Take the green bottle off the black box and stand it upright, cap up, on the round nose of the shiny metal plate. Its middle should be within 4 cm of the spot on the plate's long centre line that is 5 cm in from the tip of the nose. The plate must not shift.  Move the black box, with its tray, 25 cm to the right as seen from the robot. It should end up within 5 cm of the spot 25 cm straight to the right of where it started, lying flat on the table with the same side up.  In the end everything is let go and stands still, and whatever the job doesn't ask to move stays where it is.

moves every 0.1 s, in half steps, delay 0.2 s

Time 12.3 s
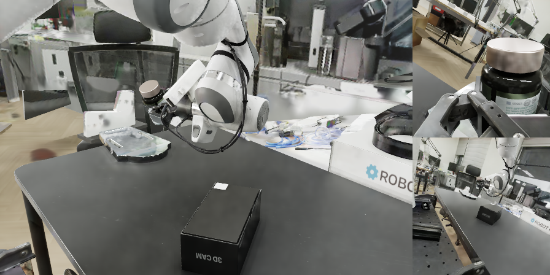C521 R456569510421506561555463575063e473494381

R465592549448506535490
R465616549470504521490
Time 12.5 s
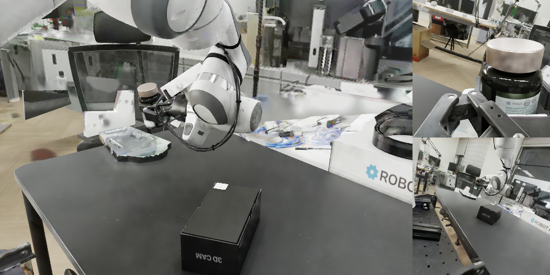C521 R453573513421507561560485579063e471496383

R476614540487502509490
R489604529495502506490
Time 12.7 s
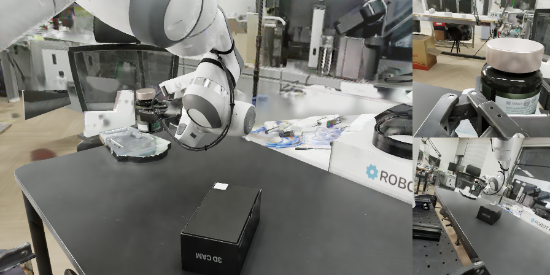C521 R450578516421508561561497579063e470500386

R502578522
R508556517
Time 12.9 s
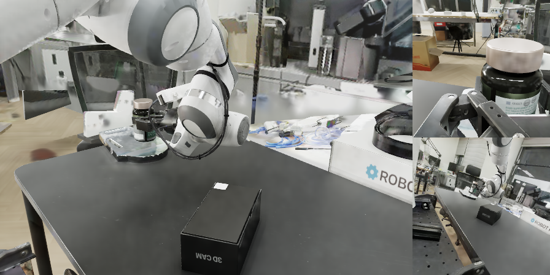C521 R448587517421508561561500579063e469506388

R509532515
R505516511
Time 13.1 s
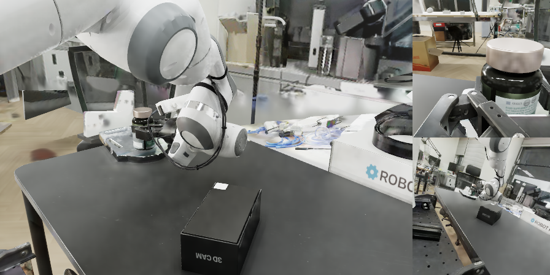C521 R448591518422507562562501579063e468511389

R499510508
R495508506
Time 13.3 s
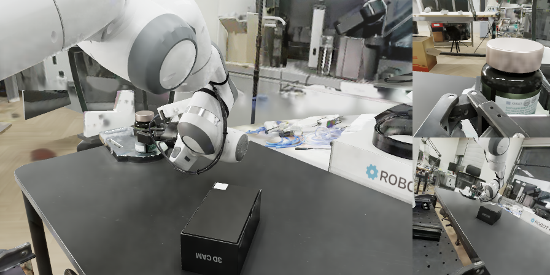C521 R449593518422507562562501578063e468513389

R494510503498496498525
R494512503498496498525
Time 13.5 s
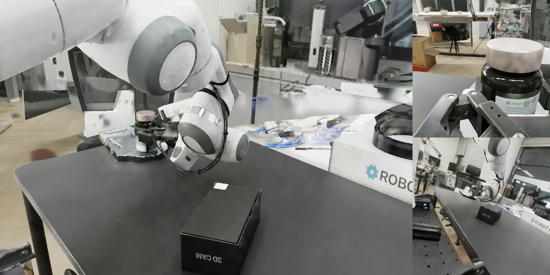C521 R449592519422507562563500578063e468513389

R496510502498498500525
R496508502500498500518
